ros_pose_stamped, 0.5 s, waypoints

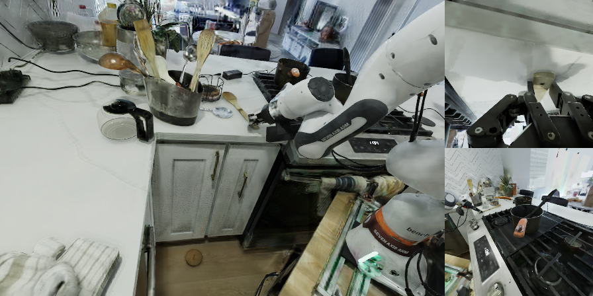R 539 -51 15, 59 -32 -74, 46 89 -1, 25. Camera 214 620 451, 43 -65 -63, -74 -65 16
pose: {position: {x: 0.5391, y: -0.0506, z: 0.0150}, orientation: {x: 0.218, y: 0.907, z: -0.092, w: 0.350}}
gripper: {position: 0.0253}

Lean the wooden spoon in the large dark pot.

pose: {position: {x: 0.5369, y: -0.0535, z: 0.0518}, orientation: {x: 0.221, y: 0.907, z: -0.095, w: 0.345}}
gripper: {position: 0.0001}
